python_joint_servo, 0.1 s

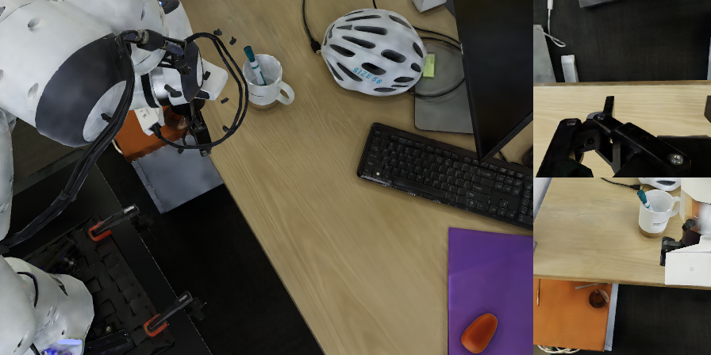R joints 6 30 17 -135 -41 147 68, 407 171 111, -7 -25 -97, 17 95 -26, 88. Camera 235 -329 1167, 21 30 -93, 82 -57 0
arm.servo_j([0.113, 0.518, 0.297, -2.353, -0.710, 2.571, 1.195])
arm.gripper.move(0.088)

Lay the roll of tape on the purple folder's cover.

arm.servo_j([0.224, 0.533, 0.229, -2.369, -0.932, 2.692, 1.322])
